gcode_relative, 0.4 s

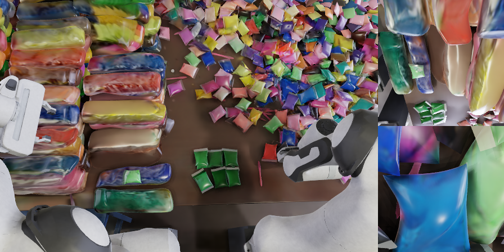R 306 -372 16, -10 -6 -99, 4 -100 5, 52. L 342 450 356, 0 -55 -84, 100 -2 1, 69. Camera 47 54 1066, 37 1 -93, -2 -100 -2

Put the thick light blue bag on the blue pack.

T1 G91 G1 X-13.3 Y3.1 Z25.2 A0.0 B0.1 C0.0 S44.5
T2 G91 G1 X0.0 Y0.0 Z0.0 A0.0 B0.0 C0.0 S69.4
